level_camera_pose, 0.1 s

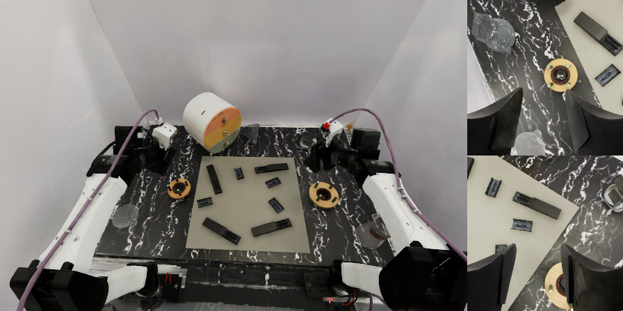R 266 586 452, -49 49 73, 84 4 54, 56. L -263 561 433, 20 65 73, 86 24 -45, 52. Camera 817, -2 78 62, 100 3 0
R567647363451549573584504554056 L434640358520565573586524455052

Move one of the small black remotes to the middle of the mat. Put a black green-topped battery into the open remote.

R561650367437542565572501570056 L437642359523572566576529442052
